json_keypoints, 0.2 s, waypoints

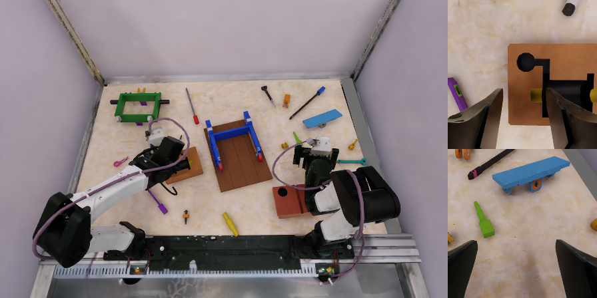R 329 -320 73, 96 -23 -15, -21 -97 13, 86. L 277 219 76, 67 24 -70, 32 -95 -1, 49. Camera -159 -17 945, 49 3 -87, 0 -100 -3
{"right": {"points": [213.3, -292.7, 90.4, 340.1, -268.9, 66.0, 317.4, -371.9, 79.9]}, "left": {"points": [196.4, 190.5, 160.5, 288.0, 186.3, 75.9, 265.8, 251.2, 76.4]}}

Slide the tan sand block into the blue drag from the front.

{"left": {"points": [194.5, 192.0, 155.5, 285.7, 184.1, 70.7, 265.1, 249.8, 70.4]}}
